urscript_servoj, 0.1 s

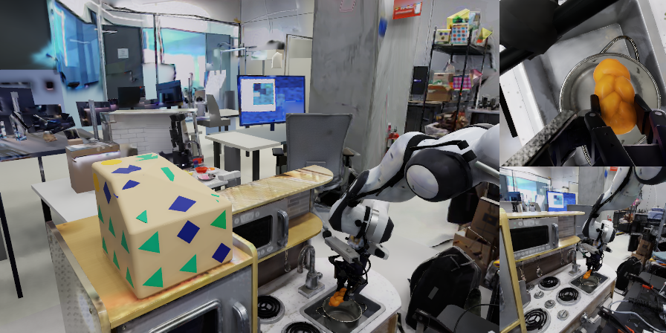R joints -4 63 -19 -88 54 135 50, 630 -169 53, 8 32 -95, 96 -29 -1, 37. Camera 63 674 777, 75 -60 -28, -62 -78 0
servoj([-0.0626, 1.0927, -0.3286, -1.5296, 0.9369, 2.3615, 0.8794])
rq_move(149)

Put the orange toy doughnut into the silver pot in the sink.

servoj([-0.0618, 1.0955, -0.3337, -1.5322, 0.9388, 2.3767, 0.8730])
rq_move(255)
